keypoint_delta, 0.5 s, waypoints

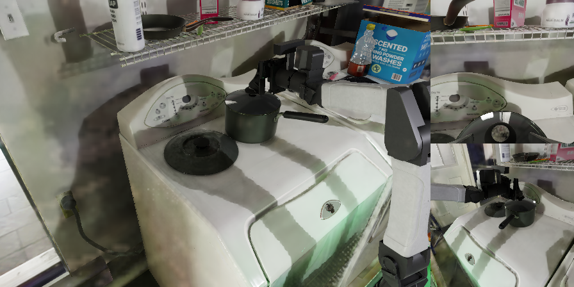R 145 383 865, -55 10 83, 84 0 55, 74. Camera 583, 0 58 81, 100 0 0

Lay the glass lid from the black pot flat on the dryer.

R475539534497503500506503503
